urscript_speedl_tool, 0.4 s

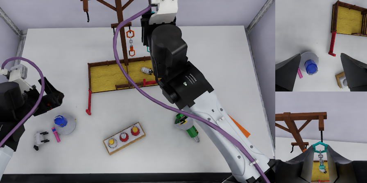R 32 477 406, -12 7 99, 99 3 12, 27. L -322 706 259, 5 65 76, 93 -31 20, 87. Camera 899, -2 93 37, 100 2 0

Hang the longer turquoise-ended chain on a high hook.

speedl(in_tool([0.006, 0.006, 0.010, 0.00, -0.01, 0.00]), a=5) # right
rq_move(255) # right
speedl(in_tool([0.000, 0.000, 0.000, 0.00, 0.00, 0.00]), a=5) # left
rq_move(0) # left
